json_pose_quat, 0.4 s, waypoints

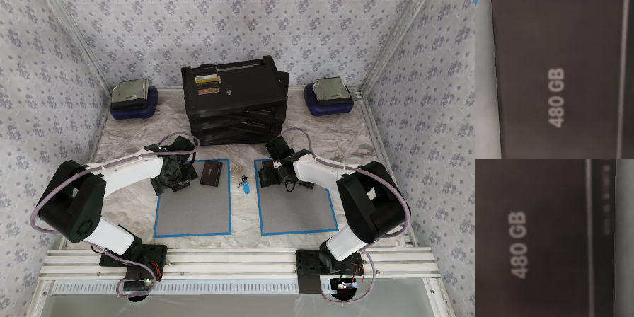R 280 -160 22, 29 5 -96, 21 -98 2, 92. L 247 205 33, 19 12 -98, 49 -87 -1, 93. Camera -121 -32 853, 50 2 -87, 3 -100 -1
{"right": {"position": [0.280, -0.160, 0.022], "rotation": [0.008, -0.983, -0.106, -0.149], "gripper": 0.092}, "left": {"position": [0.247, 0.205, 0.033], "rotation": [0.033, -0.962, -0.252, -0.105], "gripper": 0.093}}

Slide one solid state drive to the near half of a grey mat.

{"right": {"position": [0.288, -0.154, 0.011], "rotation": [0.022, -0.980, -0.113, -0.163], "gripper": 0.093}, "left": {"position": [0.252, 0.204, 0.012], "rotation": [0.036, -0.960, -0.255, -0.112]}}
